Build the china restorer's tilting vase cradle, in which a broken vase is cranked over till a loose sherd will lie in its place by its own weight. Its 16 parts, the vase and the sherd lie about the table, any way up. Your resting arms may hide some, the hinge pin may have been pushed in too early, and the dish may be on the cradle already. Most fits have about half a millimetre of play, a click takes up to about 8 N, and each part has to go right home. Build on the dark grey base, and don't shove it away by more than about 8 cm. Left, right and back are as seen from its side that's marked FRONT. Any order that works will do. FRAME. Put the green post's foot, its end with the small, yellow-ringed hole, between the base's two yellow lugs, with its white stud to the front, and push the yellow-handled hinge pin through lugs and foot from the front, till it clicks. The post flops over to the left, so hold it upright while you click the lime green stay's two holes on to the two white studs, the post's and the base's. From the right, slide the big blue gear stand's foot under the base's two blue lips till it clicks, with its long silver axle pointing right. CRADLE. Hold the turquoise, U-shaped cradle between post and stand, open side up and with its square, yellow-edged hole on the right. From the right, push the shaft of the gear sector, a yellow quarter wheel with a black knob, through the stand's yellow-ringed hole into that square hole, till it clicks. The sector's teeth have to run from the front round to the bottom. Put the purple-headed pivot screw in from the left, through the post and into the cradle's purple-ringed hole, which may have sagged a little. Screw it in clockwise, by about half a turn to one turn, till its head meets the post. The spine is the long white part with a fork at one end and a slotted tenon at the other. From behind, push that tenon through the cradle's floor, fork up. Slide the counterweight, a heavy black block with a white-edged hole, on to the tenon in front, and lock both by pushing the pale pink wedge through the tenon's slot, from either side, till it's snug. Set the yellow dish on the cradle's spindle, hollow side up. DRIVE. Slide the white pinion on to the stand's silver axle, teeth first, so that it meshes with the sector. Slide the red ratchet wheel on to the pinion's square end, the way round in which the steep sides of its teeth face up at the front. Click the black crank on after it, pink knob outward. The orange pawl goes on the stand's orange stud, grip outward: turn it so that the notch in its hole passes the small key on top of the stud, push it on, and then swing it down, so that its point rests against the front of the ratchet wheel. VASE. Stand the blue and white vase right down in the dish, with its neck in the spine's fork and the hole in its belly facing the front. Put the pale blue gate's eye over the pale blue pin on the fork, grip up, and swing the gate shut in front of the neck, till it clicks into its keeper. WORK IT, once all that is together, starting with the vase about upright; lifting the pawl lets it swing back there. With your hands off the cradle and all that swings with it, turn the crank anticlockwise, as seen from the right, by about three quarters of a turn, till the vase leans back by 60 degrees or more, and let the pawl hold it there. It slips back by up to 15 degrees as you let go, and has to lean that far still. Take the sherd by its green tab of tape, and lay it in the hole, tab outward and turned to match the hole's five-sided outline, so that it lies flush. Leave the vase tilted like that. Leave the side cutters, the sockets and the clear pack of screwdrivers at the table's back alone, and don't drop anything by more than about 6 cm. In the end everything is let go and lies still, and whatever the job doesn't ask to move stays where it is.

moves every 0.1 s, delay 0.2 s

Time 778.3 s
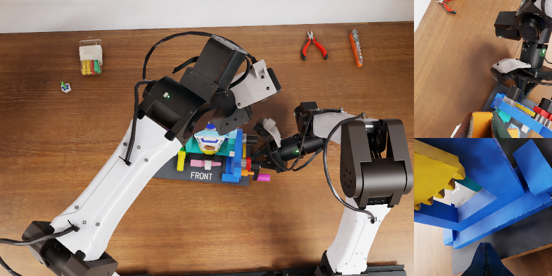C569 R530722317415549482524567570000 L523655328549578539540520411013

L518515478510513501490
L518517476509513502490
L516520473509514502490
L514522474510513502490
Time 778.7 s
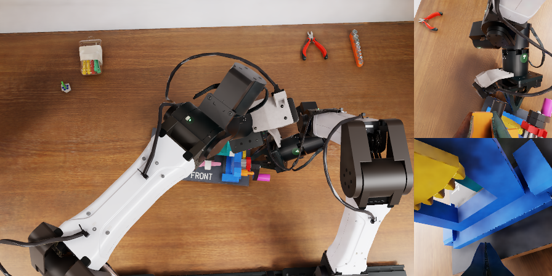C569 R530722317415549482524567570000 L532662321555575537525527407013

L511523473510513502490
L509523471510513502490
L506522473510512502490
L503519475509510502490
